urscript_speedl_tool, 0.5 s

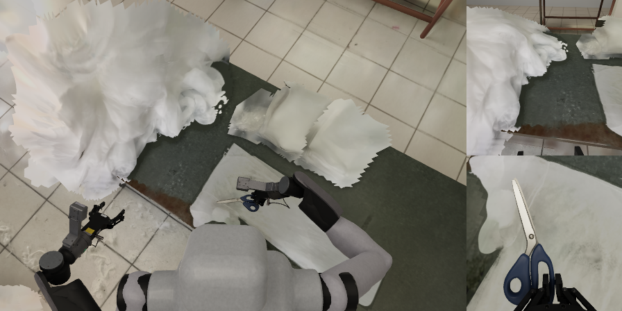R 62 1265 344, -43 89 13, 19 -5 98, 7. L -434 1118 258, 31 57 76, 92 1 -38, 70. Camera 1332, -1 93 38, 100 1 0

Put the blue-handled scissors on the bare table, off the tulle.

speedl(in_tool([-0.243, -0.042, -0.128, -0.37, 0.08, 0.42]), a=5) # right
rq_move(255) # right
speedl(in_tool([0.000, 0.000, 0.000, 0.00, 0.00, 0.00]), a=5) # left
rq_move(0) # left
